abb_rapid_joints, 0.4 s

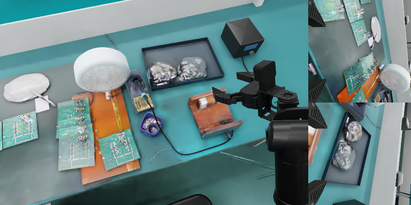R joints 4 -15 -20 -139 12 73 49, 484 -344 132, 78 21 -58, 27 -96 2, 108. L joints 35 10 61 -135 6 39 -76, 267 445 123, 74 -33 -59, -40 -92 1, 108. Camera 165 11 763, 43 -13 -89, -29 -96 0
T_ROB_R: MoveAbsJ [4.3,-14.5,-20.2,-138.6,12.4,72.8,48.9], vmax, fine, tool0;
T_ROB_R: g_MoveTo 107.8;
T_ROB_L: MoveAbsJ [35.0,10.5,61.3,-134.6,6.0,38.9,-75.5], vmax, fine, tool0;
T_ROB_L: g_MoveTo 107.8;

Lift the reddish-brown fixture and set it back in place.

T_ROB_R: MoveAbsJ [2.1,-26.2,-16.2,-135.8,12.8,76.1,52.9], vmax, fine, tool0;
T_ROB_R: g_MoveTo 98.2;
T_ROB_L: MoveAbsJ [35.0,6.4,52.4,-143.7,4.6,40.8,-71.6], vmax, fine, tool0;
T_ROB_L: g_MoveTo 94.8;
